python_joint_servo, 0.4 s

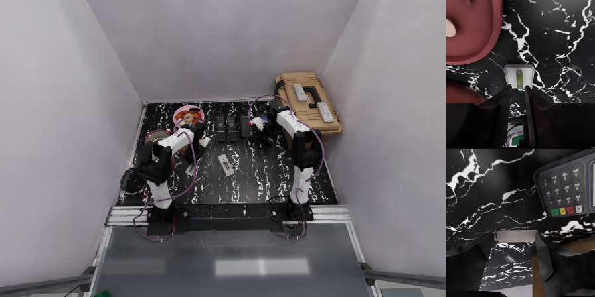R joints 10 117 94 -61 -10 -52, 388 -235 56, 7 18 -98, 90 -45 -2, 61. L joints -24 106 73 -59 -1 8, 265 198 41, -2 2 -100, -52 -86 -1, 21. Camera -179 32 952, 50 0 -86, -1 -100 0
right.servo_j([0.178, 2.046, 1.638, -1.058, -0.180, -0.913])
right.gripper.move(0.061)
left.servo_j([-0.411, 1.847, 1.276, -1.036, -0.019, 0.146])
left.gripper.move(0.021)

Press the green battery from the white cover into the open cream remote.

right.servo_j([0.162, 2.052, 1.587, -0.970, -0.175, -0.886])
right.gripper.move(0.056)
left.servo_j([-0.412, 1.872, 1.276, -1.037, -0.016, 0.149])
